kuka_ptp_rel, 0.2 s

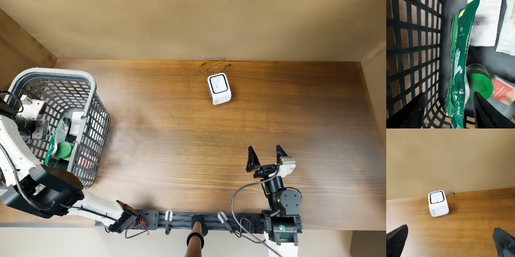R joints 1 1 0 -1 -6 10, 245 -228 193, 99 13 -3, 12 -98 -18, 102. L joints 47 109 108 -73 -3 48, 282 567 212, 17 24 -96, 0 -97 -24, 52. Camera 55 7 898, 35 2 -94, 3 -100 -1

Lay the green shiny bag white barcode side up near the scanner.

L: PTP_REL {A1 -0.14, A2 0.75, A3 -0.24, A4 0.40, A5 -0.13, A6 -0.41}
L: GRIP(51.4)
